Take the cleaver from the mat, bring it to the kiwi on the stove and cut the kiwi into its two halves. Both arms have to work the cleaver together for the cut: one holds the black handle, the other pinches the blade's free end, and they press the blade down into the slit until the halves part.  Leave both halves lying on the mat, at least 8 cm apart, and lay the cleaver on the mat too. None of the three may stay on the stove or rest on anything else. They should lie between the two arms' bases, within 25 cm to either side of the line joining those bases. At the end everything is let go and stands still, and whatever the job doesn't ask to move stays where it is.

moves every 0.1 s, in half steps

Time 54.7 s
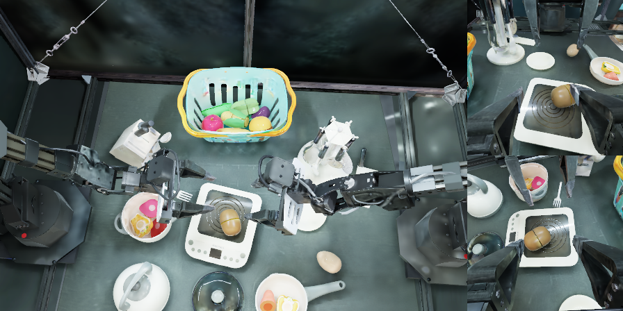C565 R507717326421560512520508598063 L490723333596527497499492400062

R510502498500496500468 L498500498500500502483
R518502495502492502468 L498500498500500504483
R543502486504480504480 L496494492498500510490
R563500481504472506500 L493490486497500514500
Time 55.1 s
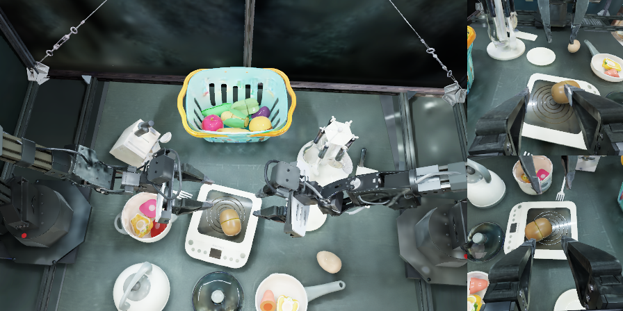C565 R512719324421560507512506599032 L488724333595532497500491400045

R549494486502478506500 L497486486498500510500
R551498484502478504500 L499484486498500508500
R563504479502472504500 L501482488498500510500
R571506477502470504500 L501482486497500512500
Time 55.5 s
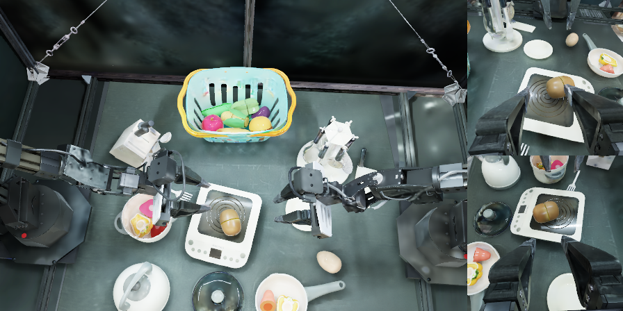C565 R521720321419559497499504600032 L487723331592539497502489401045

R575508481504472502500 L499482486499498512500
R579508478506470502500 L499482486499498512500
R579510478504470502500 L499480484499498514500
R582512488506474502500 L499480486499498514500
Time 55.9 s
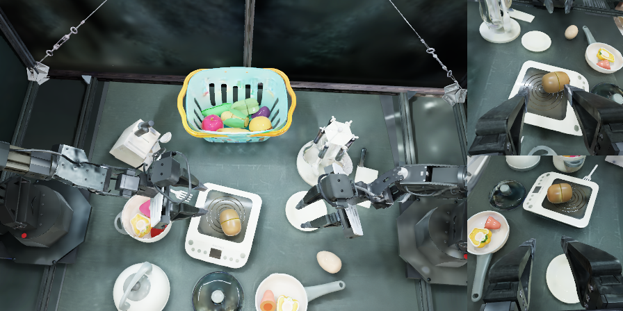C565 R536722318421558483479500598032 L485722329587549498505487401045

R584514496510476502500 L497480486499498516500
R574512501512480501500 L499482486499498514500
R573512513516484499500 L501480486501498514500
R573512521520486499500 L499480486501496516500
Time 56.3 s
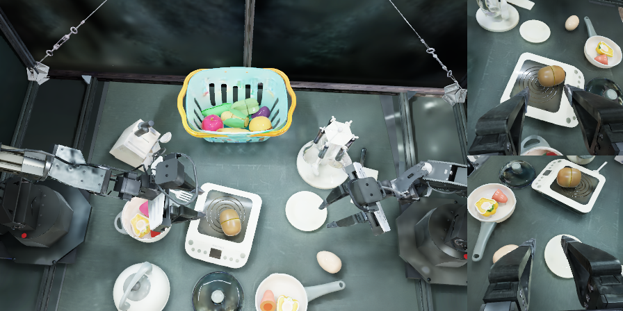C565 R550724319422559479467489594032 L484721327581558499509486401045

R567514523520488499500 L501480486501496514500
R564514533522492495500 L499480486501496514500
R564512541524494493500 L499478486501494514500
R560512545524496493500 L499480486501494516500
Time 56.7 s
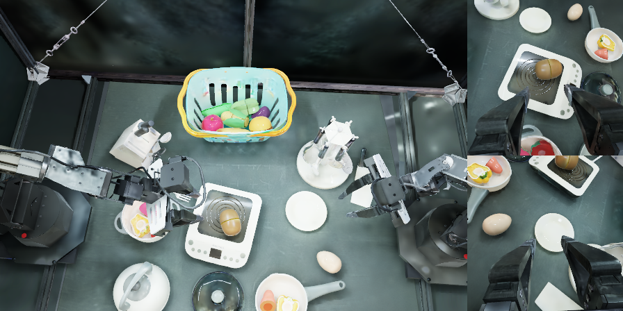C565 R560726324424563484462477589032 L482720325575566501513487402045

R556512549520494489500 L501478488503494516500
R555510556515492485500 L499478488503494516500
R555508562513492483500 L499480488503494516500
R534502547510496490500 L502486490502496510500
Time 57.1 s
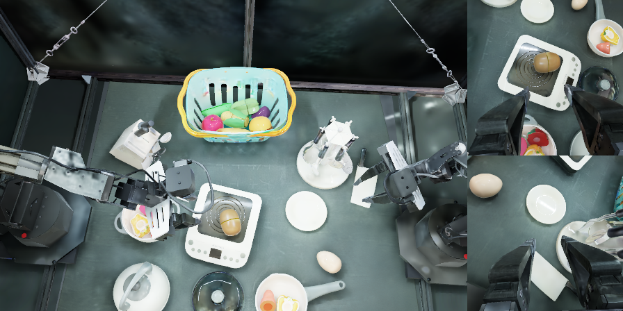C565 R571729335431572491455468584032 L480718322566575505519490402045

R534500548503490488500 L504484490500494510500
R539500554499480484500 L502484490503492514500
R547502566495480482500 L499482488505492518500
R549504566493474484500 L499484484505490520500
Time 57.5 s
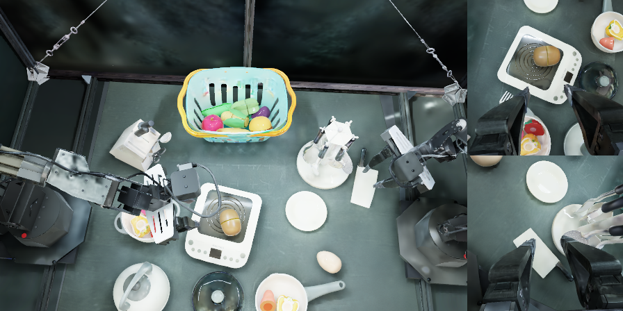C565 R579730344440578484443472577032 L479717320557581509525493403045

R551504566491468486500 L499482484507490520500
R538502550492476490500 L502484490507492514500
R538502550492472492500 L504484494504496510500
R540502554492464492500 L504486496504496506500
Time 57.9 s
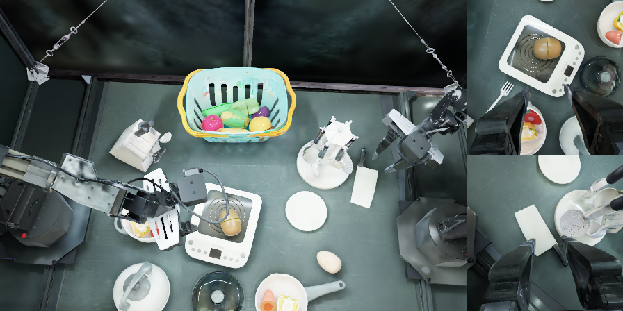C565 R587731353450581470427480565032 L478717319548586514530499405045

R537510556490460492500 L506486496
R526516553490458490500 L506488496
R506526544487458489500 L508490500
R492530534489462486500 L510488500
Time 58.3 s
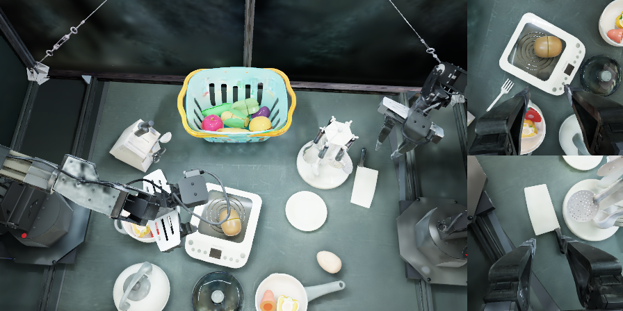C565 R591735361464581454413489548032 L477716318547587515530500405045

R485524523492470490500 L508488500
R485520517494476492500 L508490500
R487516515496482492500 L506490500
R486516511498484494500 L504492500
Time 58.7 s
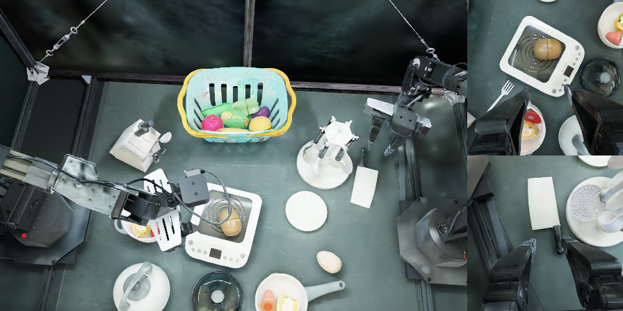C565 R590739364475581447407495536032 L478715318548587515530500405045

R486512509498486494500 L502496500
R486510509498488494500
R488506507500490496500
R488504507500492496500
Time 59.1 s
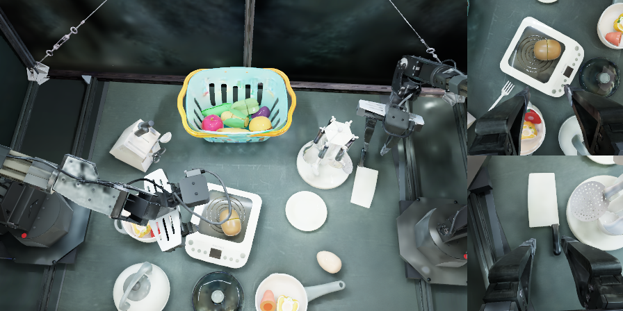C565 R588741365481581444404498529032 L478715318548586515530500405045

R488506507498492496500
R488504507500492496500
R490500502
R492496502
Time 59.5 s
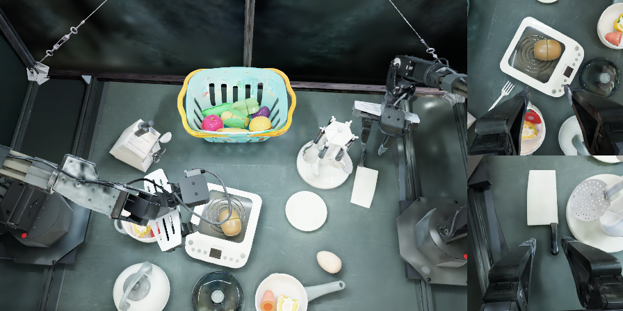C565 R588743366485581443403500526032 L478715318548586515530500405045

R494496502
R494496502
R496496500
R498496500
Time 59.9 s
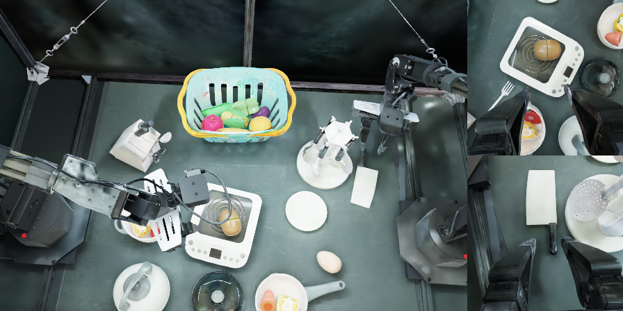C565 R587742366485581443403500526032 L478715318548586515530500405045

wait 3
R496508500
R492518502500502500500
R490528502500504500500
R492532500
